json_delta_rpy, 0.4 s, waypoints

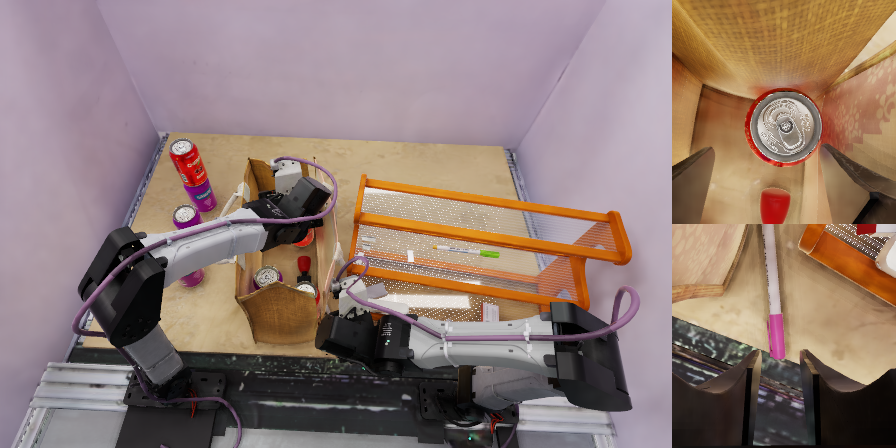R 105 -51 69, 53 25 -81, 36 -93 -4, 27. L 372 89 141, 79 16 -60, 24 -97 6, 74. Camera -127 -15 860, 55 0 -83, 4 -100 2

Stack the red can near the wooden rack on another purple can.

{"right": {"position": {"x": 0.0, "y": 0.1, "z": 0.0}, "grip": 0.29}, "left": {"position": {"x": -3.2, "y": -11.1, "z": -0.3}, "rotation": {"roll": -1.1, "pitch": -0.4, "yaw": -3.3}}}
